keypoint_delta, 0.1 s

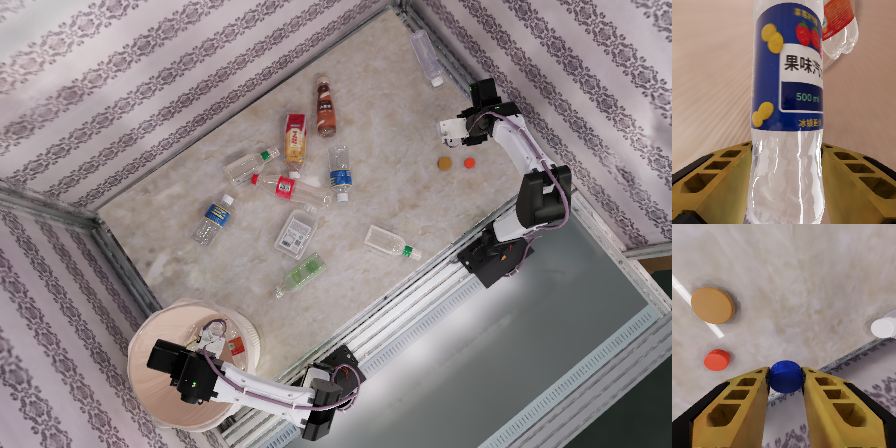R 366 1292 477, -10 97 21, -21 -23 95, 29. L -314 1117 -186, -29 91 -30, 94 21 -27, 53. Camera 1368, 0 99 16, 100 0 0

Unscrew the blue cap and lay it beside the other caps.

R503535500509496520521510466 L473537504476492507552513484
